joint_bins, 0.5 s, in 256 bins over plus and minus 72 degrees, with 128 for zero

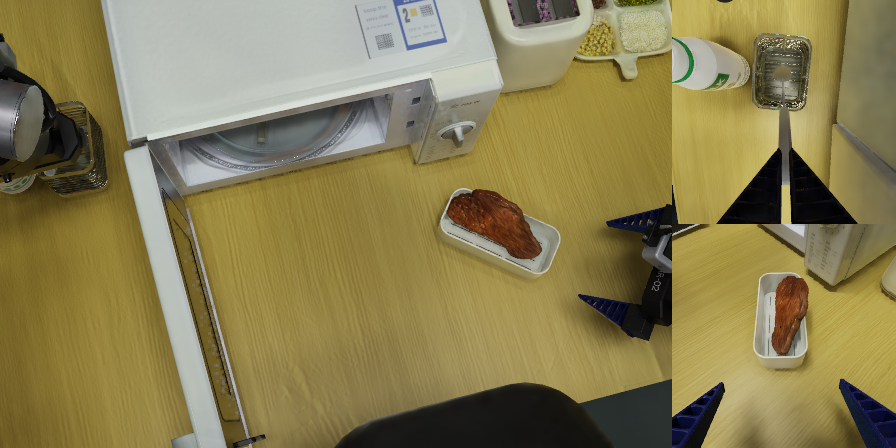R joints 20 -84 19 -99 21 -32 -25, 276 -345 98, 50 61 -62, 78 -63 0, 102. L joints -81 54 -65 -59 82 76 63, 539 278 197, 23 1 -97, 3 -100 -1, 9. Camera 144 34 1124, 25 -7 -97, -25 -97 0

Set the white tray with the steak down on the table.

128 128 128 128 128 128 128 255 133 117 126 145 126 118 135 0
